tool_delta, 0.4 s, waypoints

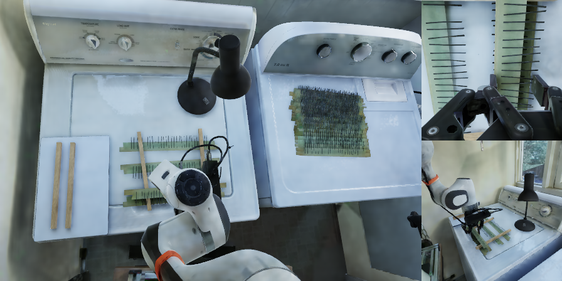R 73 849 51, 0 100 3, 9 3 -100, 47. Camera 875, 20 95 26, 98 -21 0

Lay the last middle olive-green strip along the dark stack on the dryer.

R506481443500500499461
